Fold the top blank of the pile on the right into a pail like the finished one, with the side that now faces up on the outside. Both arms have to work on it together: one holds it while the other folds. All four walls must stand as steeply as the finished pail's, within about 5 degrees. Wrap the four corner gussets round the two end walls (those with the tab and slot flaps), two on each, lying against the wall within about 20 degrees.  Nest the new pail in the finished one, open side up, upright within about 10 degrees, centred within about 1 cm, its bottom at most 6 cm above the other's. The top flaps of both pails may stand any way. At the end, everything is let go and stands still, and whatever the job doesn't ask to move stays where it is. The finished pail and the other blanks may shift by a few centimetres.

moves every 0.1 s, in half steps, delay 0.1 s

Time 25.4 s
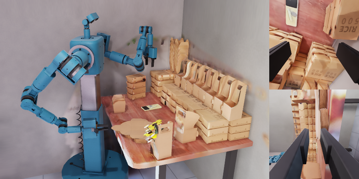C520 R452711646599500515500600500018e332653618 L532639792500600500442500581073e506623757

R511510505
R506506503
R506504503
R509504505
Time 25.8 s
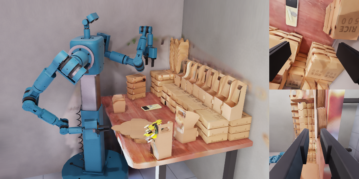C520 R454713647599500516501600500018e334655619 L532639792500600500442500581073e506623757

R510504503e509510489
R508504503e508510485
R506500503
R506500501
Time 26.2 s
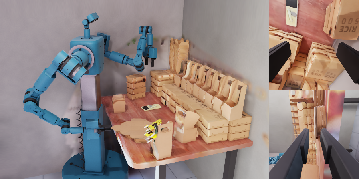C520 R456714648599500515500600500018e335656618 L532639792500600500442500581073e506623757

R506500501
R506500501
R506500501
R506500501
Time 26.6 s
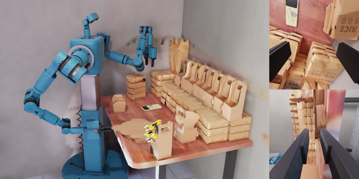C520 R457714648599500515500600500018e336657618 L532639792500600500442500581073e506623757

R506500501
R504500502e505506487
R504500500e504506485
R504500502
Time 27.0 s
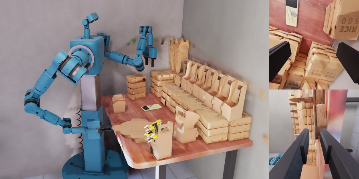C520 R459714649599500515500600500018e337658617 L532639792500600500442500581073e506623757

R504500502
R504500502
R504500502
R504500502
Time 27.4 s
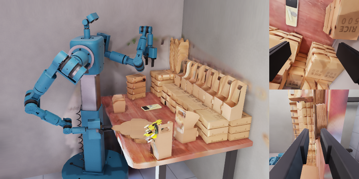C520 R459714649599500515500600500018e337659617 L532639792500600500442500581073e506623757

R506500499
R504500500
R504500502
Re503504490
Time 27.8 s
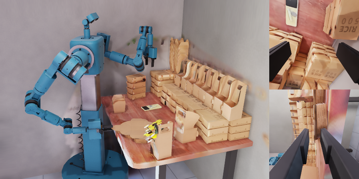C520 R460714649599500516500600500018e338659617 L532639792500600500442500581073e506623757

Re503502488
hold
hold
R500500500502500500482
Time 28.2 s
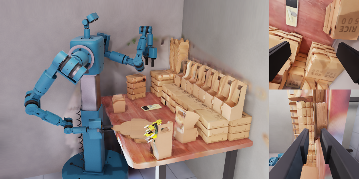C520 R461714650599500515500600500018e338659616 L532639792500600500442500581073e506623757

R500500500502500500482
R500500500500500500495
hold
hold
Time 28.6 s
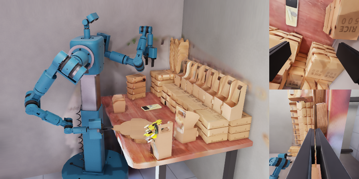C520 R461714649599500515500600501002e338660616 L532639792500600500442500581073e506623757

hold
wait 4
R491496493500496500500
R480494486500490500500
R478494482500488500500
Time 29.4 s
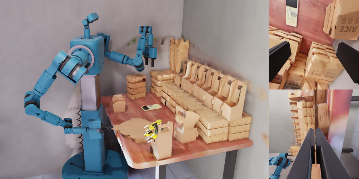C520 R460714648598499517501600501002e338659613 L532639792500600500442500581073e506623757

R482496486498492500500
R482498486498492500500
R480500484500488500500
R480502486500488500500
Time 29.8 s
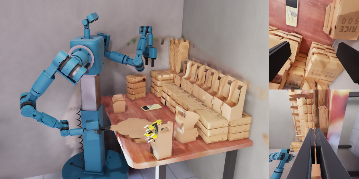C520 R456713645597499525500600501002e336657604 L532639792500600500442500581073e506623757

R482502486500490500500
R484500486500490500500
R487500487498490500500
R487500489498492500500
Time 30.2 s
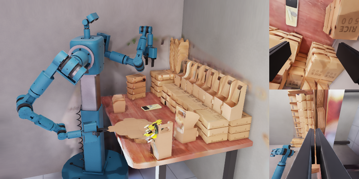C520 R452713642595500532500600501002e336656595 L532639792500600500442500581073e506623757

R489500489500494500500
R491500491500494500500
R491500493500494500500
R491500493
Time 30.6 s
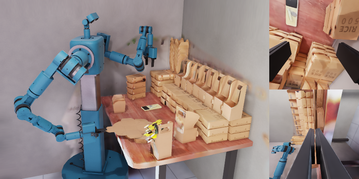C520 R450713640593500537500600501002e336655589 L532639792500600500442500581073e506623757

R493500495500496500500
R493502495500494500500
R493502495
R495502494500496500500
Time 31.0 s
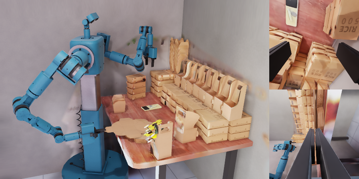C520 R448713639592500540500600501002e336654585 L532639792500600500442500581073e506623757

R496502496
R496500496500496500500
R496500496
R498502496
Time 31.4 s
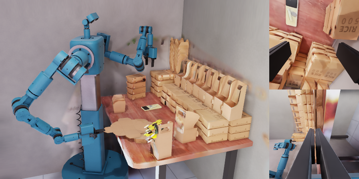C520 R447713638591500542500600501002e337654583 L532639792500600500442500581073e506623757

R498502496500498500500
R496500496
R496500496498498500500
R498502498500496500500
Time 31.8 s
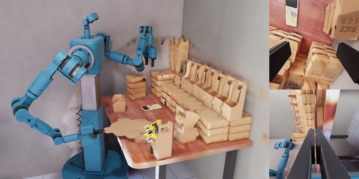C520 R447713637590499544500600501002e337654581 L532639792500600500442500581073e506623757

R498500496
R498500496
R496502498500498500500
R496502498
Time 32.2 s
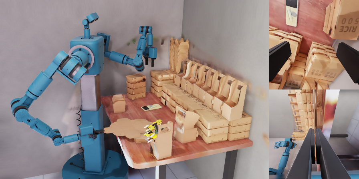C520 R446713636589499545500600501002e338654580 L532639792500600500442500581073e506623757

R498500496498498500500
hold
hold
hold
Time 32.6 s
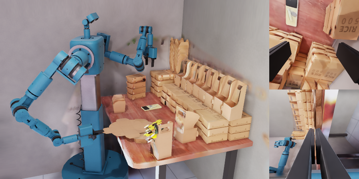C520 R445714636589500546500600500002e338653578 L532639792500600500442500581073e506623757

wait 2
R500500500500498500527
R500500500500500500527
R500500500500500500516
hold
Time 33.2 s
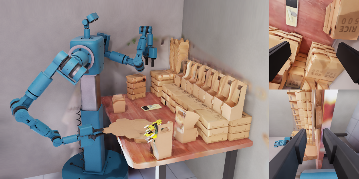C520 R445714636588500547500600500027e338653578 L532639792500600500442500581073e506623757

hold
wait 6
R510500503500506500500
R521500508500510500500
R523500510502510500500
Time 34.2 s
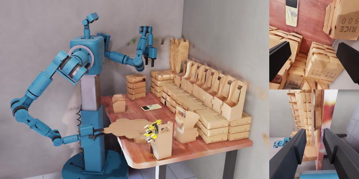C520 R446714636589500545500600500028e338654579 L532639792500600500442500581073e506623757

R521500508502510500500
R519500506500508500500
R517500506500508500500
R517498504500508500500
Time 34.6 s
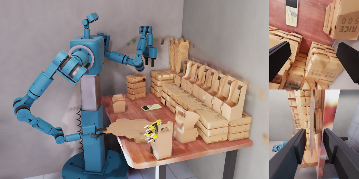C520 R450714638592500539500600501028e337656586 L532639792500600500442500581073e506623757

R515498504500506500500
R513500505500506500500
R511500505
R508498503500504500500
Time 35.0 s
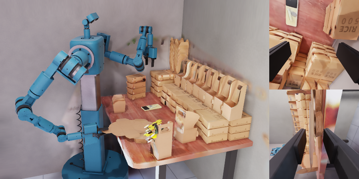C520 R453714639594500535499600501028e337657591 L532639792500600500442500581073e506623757

R508500503
R508500503500504500500
R508500501
R506500503500504500500
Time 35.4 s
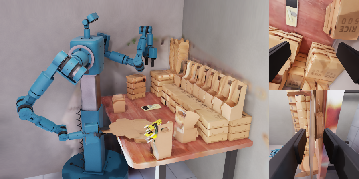C520 R455714639595500532500600500028e337657593 L532639792500600500442500581073e506623757

R506500501
R506500501500502500500
R506500501500502500500
R504500502500504500500
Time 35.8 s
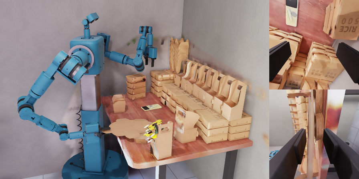C520 R457714640595500530499600500028e337658596 L532639792500600500442500581073e506623757

R504500502
R504500502
R504500502
R504500502500502500500
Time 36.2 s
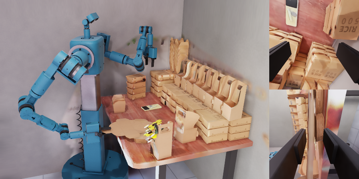C520 R458714640596500529500600500028e337658597 L532639792500600500442500581073e506623757

R504500502
R504500502500502500500
R504500502
R504500502500502500500
